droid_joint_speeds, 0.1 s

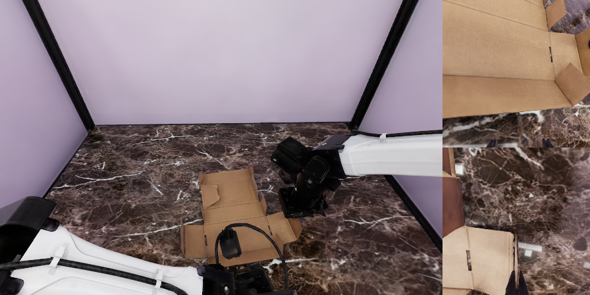R joints 46 100 66 -47 4 32, 259 -183 47, 15 6 -99, 15 -99 -3, 1. L joints -90 121 83 -31 -40 -97, 110 -56 47, 64 -27 -72, 11 -90 43, 35. Camera -87 1 580, 76 0 -65, 0 -100 -1

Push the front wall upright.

[0.00, 0.00, 0.00, 0.00, 0.00, 0.00, 1.00, 0.06, 0.07, -0.10, 0.24, 0.05, 0.11, 0.71]
